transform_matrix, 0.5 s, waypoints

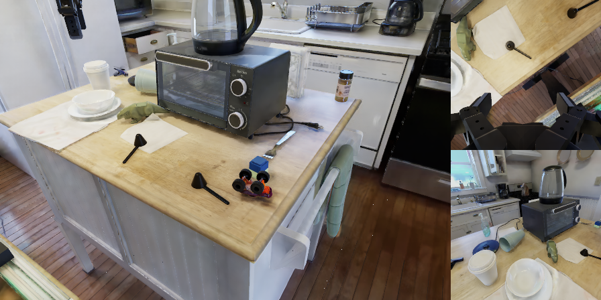R 354 3 317, 0 2 -100, -64 -77 -2, 85. Camera 2 -557 419, 70 45 -55, 53 -85 -2
matrix: 0.769 -0.639 -0.001 0.354 -0.639 -0.769 0.023 0.003 -0.015 -0.017 -1.000 0.317; gripper: 0.085

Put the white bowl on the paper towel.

matrix: 0.956 -0.289 0.058 0.500 -0.293 -0.910 0.295 0.126 -0.032 -0.299 -0.954 0.178
